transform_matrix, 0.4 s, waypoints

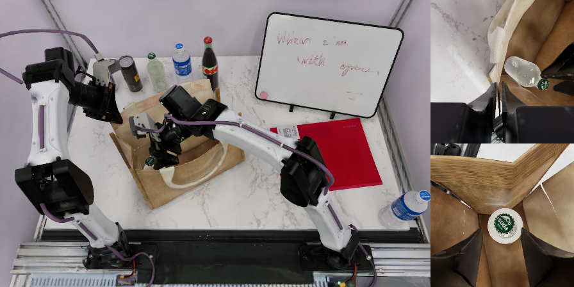R 232 200 186, -28 79 -54, 95 30 -5, 48. L 329 302 240, 31 -50 -81, -47 -82 33, 7. Camera -157 -1 970, 48 4 -87, 1 -100 -4
right matrix: -0.125 0.953 -0.277 0.232 0.529 0.300 0.794 0.200 0.839 -0.047 -0.542 0.186; gripper: 0.048
left matrix: 0.828 -0.466 0.313 0.329 -0.273 -0.822 -0.500 0.302 0.490 0.328 -0.807 0.240; gripper: 0.007

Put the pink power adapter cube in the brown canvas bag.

right matrix: -0.101 0.975 -0.200 0.271 0.502 0.224 0.835 0.169 0.859 -0.016 -0.512 0.239; gripper: 0.060
left matrix: 0.827 -0.467 0.314 0.329 -0.274 -0.822 -0.500 0.302 0.491 0.327 -0.807 0.240; gripper: 0.000
